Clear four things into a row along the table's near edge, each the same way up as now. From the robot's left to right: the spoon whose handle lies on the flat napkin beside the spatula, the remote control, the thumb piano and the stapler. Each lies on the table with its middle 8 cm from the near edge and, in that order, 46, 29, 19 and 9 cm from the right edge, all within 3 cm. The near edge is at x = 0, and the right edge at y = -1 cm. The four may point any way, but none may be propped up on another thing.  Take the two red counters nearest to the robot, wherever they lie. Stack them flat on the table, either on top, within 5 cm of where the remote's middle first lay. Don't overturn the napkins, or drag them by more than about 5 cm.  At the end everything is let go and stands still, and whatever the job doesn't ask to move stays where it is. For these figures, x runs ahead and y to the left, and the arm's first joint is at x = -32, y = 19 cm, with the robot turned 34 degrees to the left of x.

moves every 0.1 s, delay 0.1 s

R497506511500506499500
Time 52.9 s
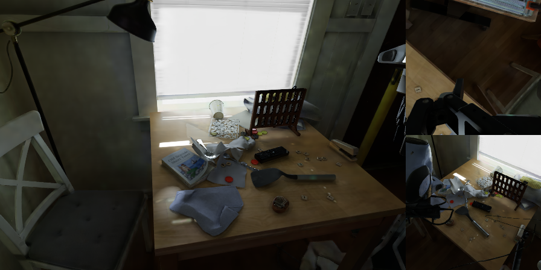C532 R608573355498597475448478417088e694503287

R495511522501511498500
R492517535501518498500
R491522545501522497500
R493521543500520497500
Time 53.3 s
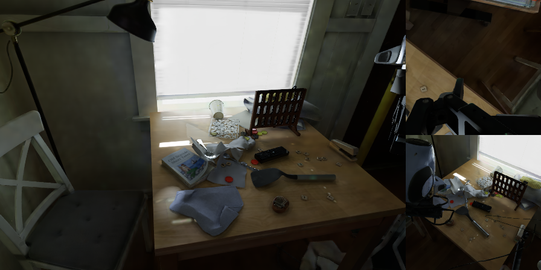C532 R606575359496597477440479423088e691502288

R492522544500521496500
R491521546500522496500
R491516542501520496500
R490516544501521496500
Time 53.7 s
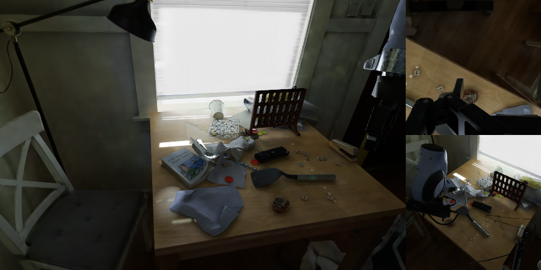C532 R604582370494598479426482436088e684497293

R489517547501522496500
R490515543500520497500
R489517545500520497500
R488518547500522497500
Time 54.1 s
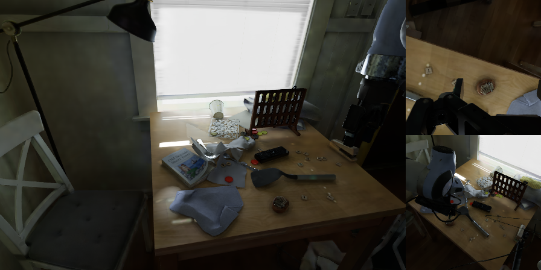C532 R602587381493598482414485451088e676494299

R489516543500520497500
R488518544500521497500
R487519546500522497500
R487517543500520498500
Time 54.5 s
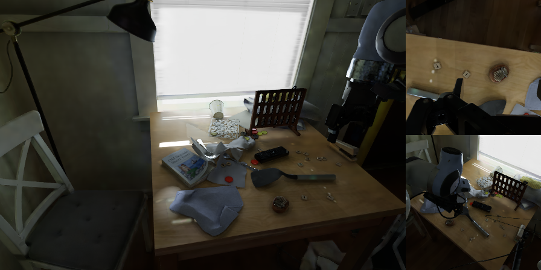C532 R600592392493599484406488468088e669491306

R487518545500521498500
R487519547500522498500
R488517543500520498500
R487519545500521498500
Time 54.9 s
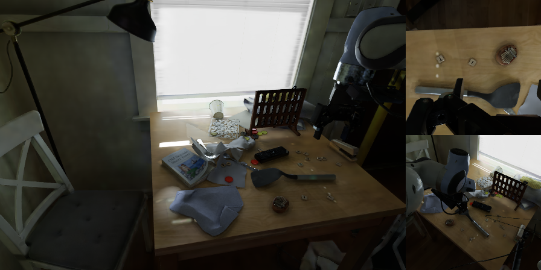C532 R597598402492599487401491486088e661490315

R486520547500523498500
R487518543500521498500
R487519545500521498500
R487520547500522498500
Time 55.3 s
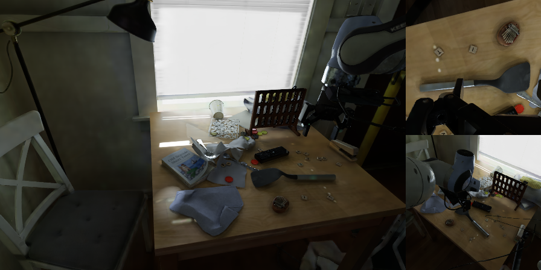C532 R595603413492599489400493506088e654491324

R488518544500520498500
R488520546500521498500
R487521548500522498500
R488519544501520498500
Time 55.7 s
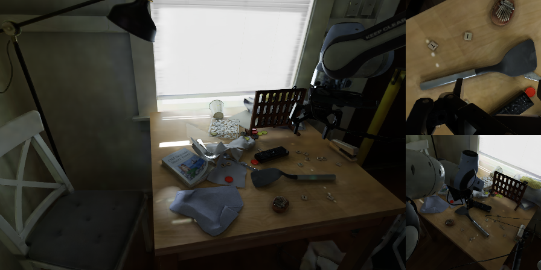C532 R592608424493599491403496524088e648493333

R488520547501521498500
R488521549501522498500
R489519545501520498500
R489522547501521498500
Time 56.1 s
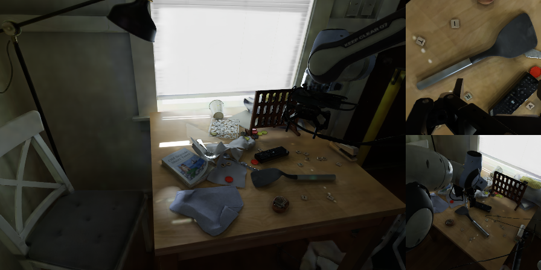C532 R590614434495600494410498543088e642497341

R488523548501522498500
R488522545501521499500
R487525547501521499500
R487527548501522498500
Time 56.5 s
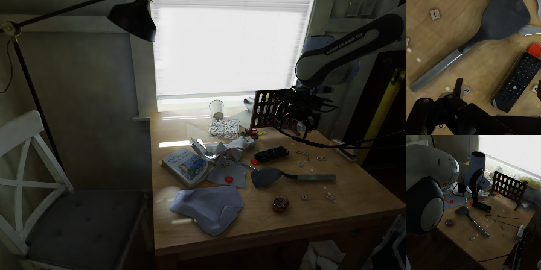C532 R587620445496600496420499559088e636502350

R488524543501520498500
R488525541501520498500
R488524537502519498500
R489522534502517499500
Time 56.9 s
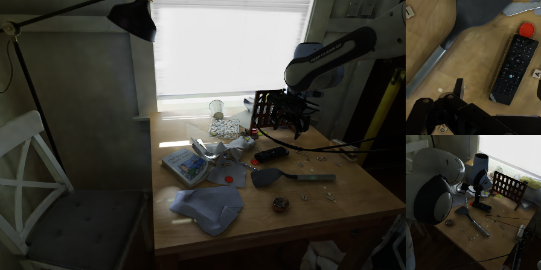C532 R585627455498600497432501573088e631509358

R490519530502515499500
R491516526501513499500
R492513523501511499500
R492510520501510500500
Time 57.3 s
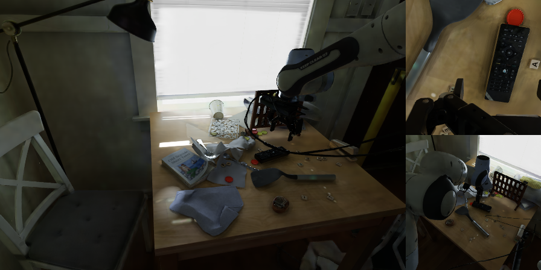C532 R584632461499600498443501582088e627515363

R493509517501508500500
R494508515501508500500
R495507514501507499500
R495507514501507499500
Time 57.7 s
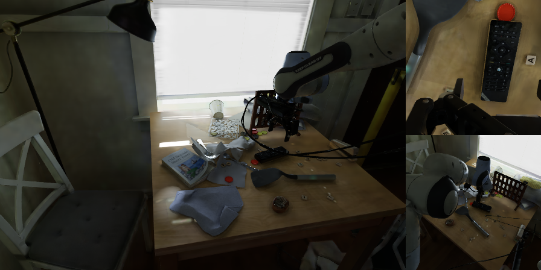C532 R583635465500600499448501585088e625518365

R495506512500506500500
R495504509500505500500
R496502507500503500500
R497501506
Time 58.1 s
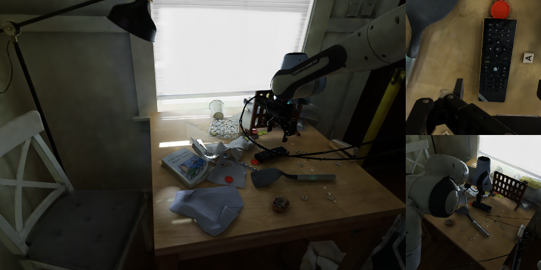C532 R582637466500600500451500587088e624520366

R497500505
R498500505
R498500503
R499500502
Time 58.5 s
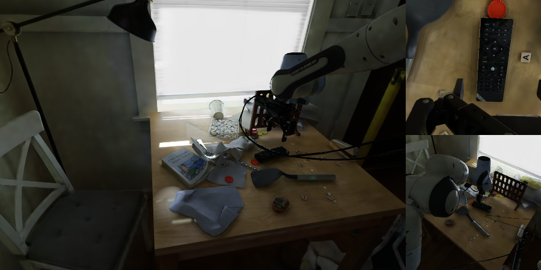C532 R582637468500600500452500588088e623521367

hold
hold
hold
hold
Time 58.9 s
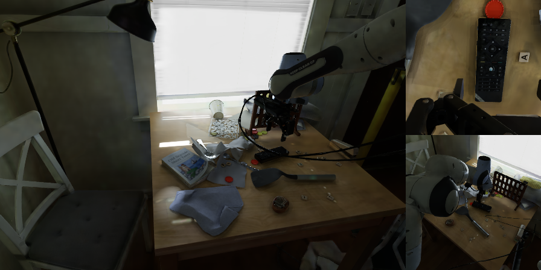C532 R581637468500600500453500588088e623521367

hold
hold
R501511501500501500489
R502522503500501500489
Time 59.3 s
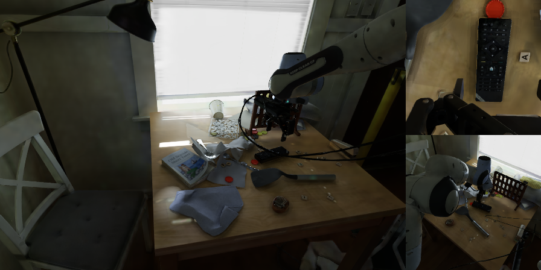C532 R581637468500600500453500588087e622522367

R503536505500501500491
R503545509
R502542512
R501542513503500501500
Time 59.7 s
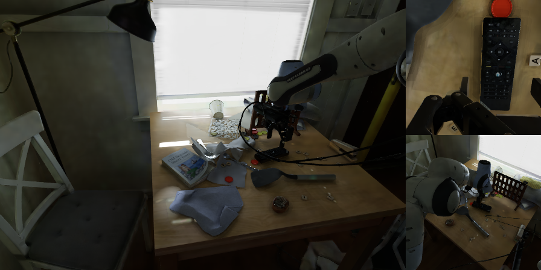C532 R583645467501600497454503589077e621525369

R500541513503500502500
R500538509503500502500
R501535505502499503500
R500524504502499503500
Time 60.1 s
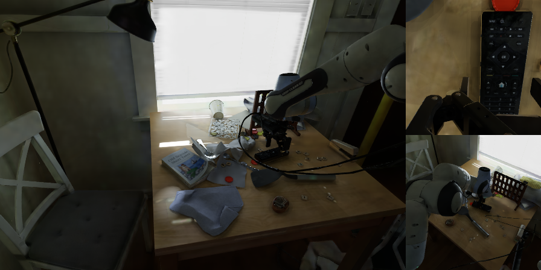C532 R584657468502600498456503590077e619532373

R498513505502498503500
R497504506503498503500
R496500506503498503500
R496499506502498503500
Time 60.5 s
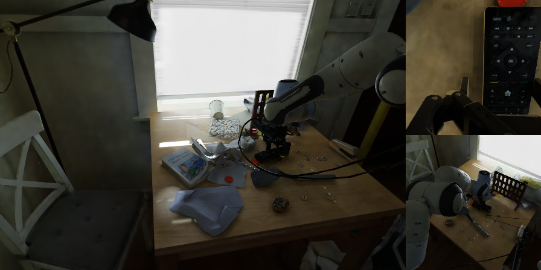C532 R584662468503600498456503590077e618534374

R496500504502498503500
R497500503502498503500
R499500502501498502500
R501501500500499501460
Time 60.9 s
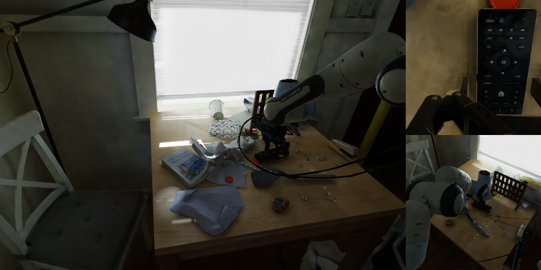C532 R583662469501600500455501590077e618534374

R501501498500499500460
R500500498500500500460
R500500497500500500460
R500500498500500500460
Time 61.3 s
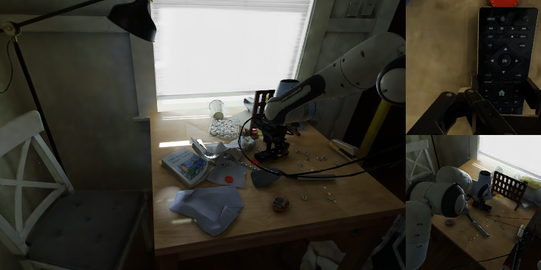C532 R583662470500600500455500589055e619535375

R501500497500500500460
R501500497500500500460
R501500497
R501500497
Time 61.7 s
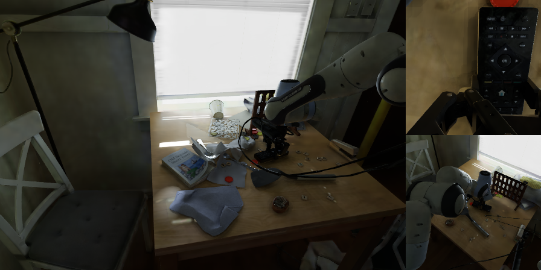C532 R583662470500600500455500589055e619534375

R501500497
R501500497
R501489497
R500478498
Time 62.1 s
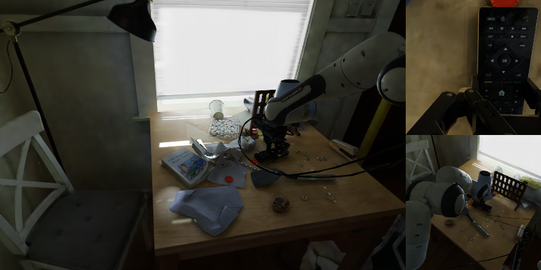C532 R583662470500600500455500589055e619534374

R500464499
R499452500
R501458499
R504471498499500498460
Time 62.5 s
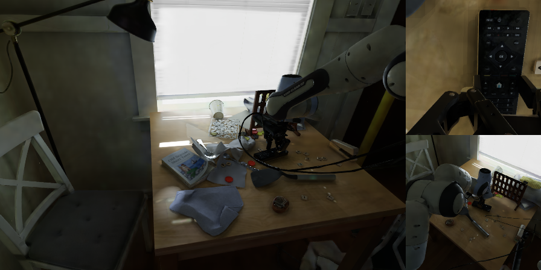C532 R582655470498600501455498589046e620531373

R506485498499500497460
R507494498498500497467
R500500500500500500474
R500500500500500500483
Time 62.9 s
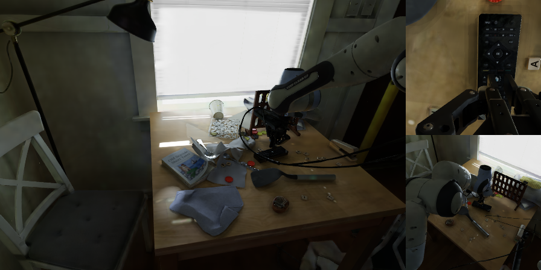C532 R582651469497600501455498589012e621527371

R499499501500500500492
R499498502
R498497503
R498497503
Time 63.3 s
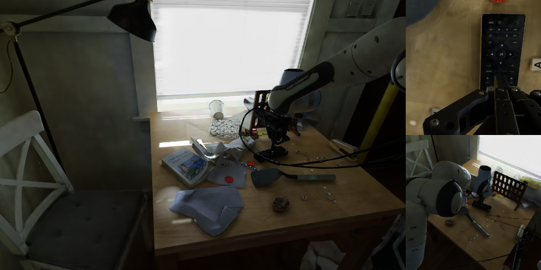C532 R582651468497600500455499589000e621527371

R498497503
R499497503501500500540
R499497504501500500540
R500498504501500500540
R499499503501500500540
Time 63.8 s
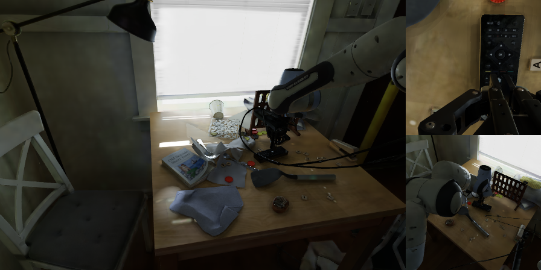C532 R582651468497600500455499589016e621527371

R500500502500500500540
R499500502500500500540
R500501502500500500538
R500501501500500500529
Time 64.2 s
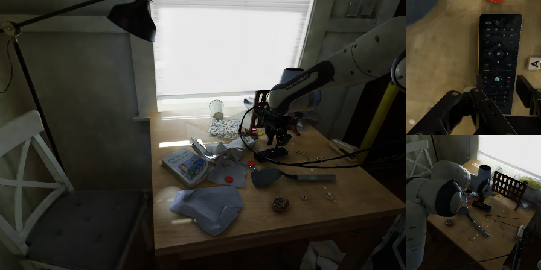C532 R582650469497600501455498589050e621527371

R500502501500500500521
R500502500500500500512
hold
hold
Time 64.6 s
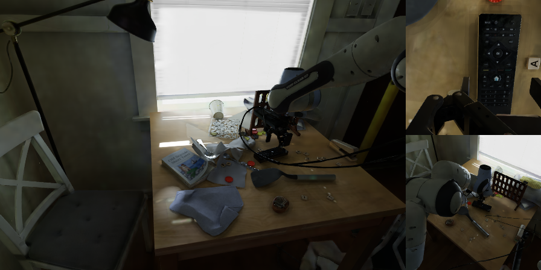C532 R582650469497600501455498589075e621527371

hold
hold
hold
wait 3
R499506506500500499500
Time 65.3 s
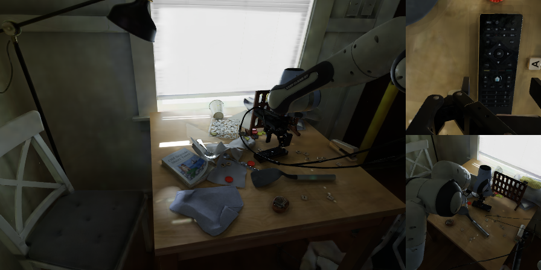C532 R582651469497600501455498589075e621528371

R499513510500499497500
R499519511
R500522509
R501521507
R501517507
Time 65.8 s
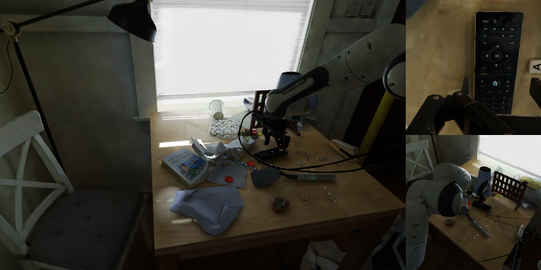C532 R582656470499600500454499589075e619531373

R501513506
R501510504
R501509503
R501508502
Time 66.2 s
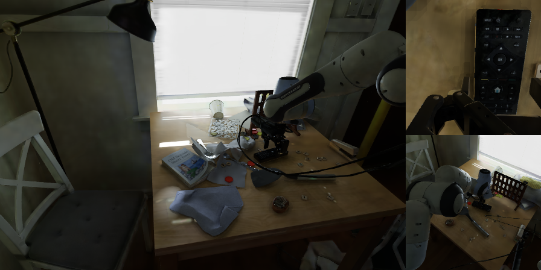C532 R582660470500600500454500589075e618534374

R501508501
R501506501
R500503501
hold
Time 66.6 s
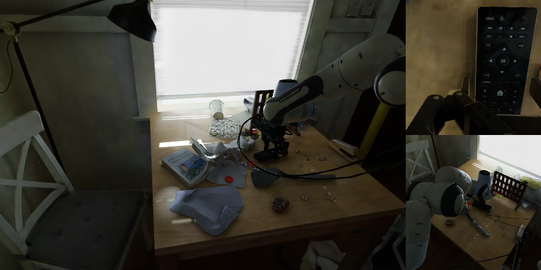C532 R583662470500600500454500589075e618535375

hold
hold
hold
hold
hold
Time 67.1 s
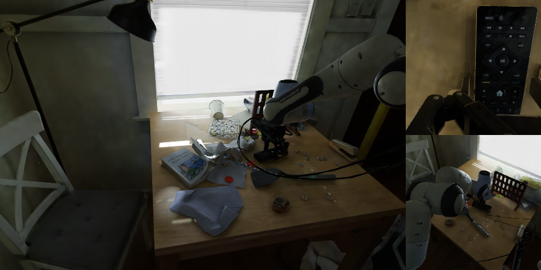C532 R582662471500600500454500589075e618536375

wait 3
R501502498
R501503497499501501500
R501503497
R501503497
R501502498499500500460
R501502498499500500460
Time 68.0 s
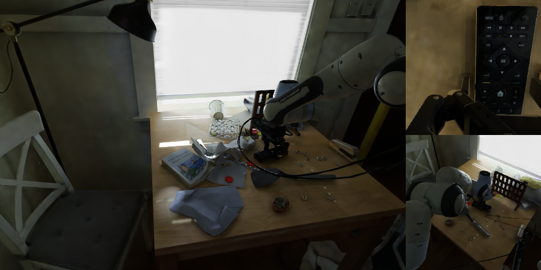C532 R583663470500600500455500589073e618536375

R500502498499500500460
R500502498499500500460
R500501499499500500460
R500501499499500500460
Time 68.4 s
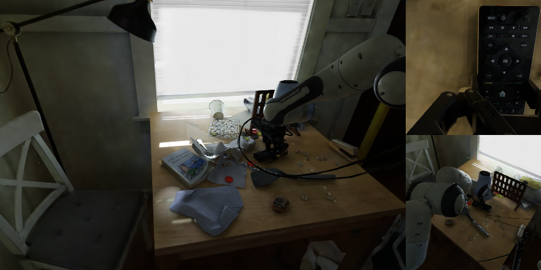C532 R583663470500600500455500589055e618536375

R500501499499500500460
hold
hold
R501501499
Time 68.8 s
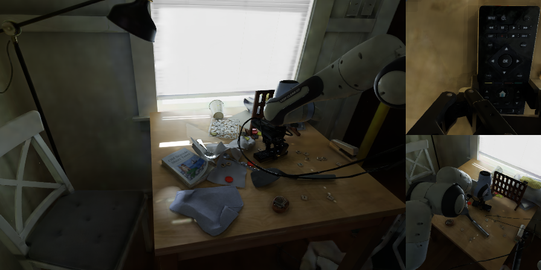C532 R583663470499600500455500589055e618535375

R501501499
R501490499
R501480499
R501466498
R501452498
R501455498
R503465498
R506478497
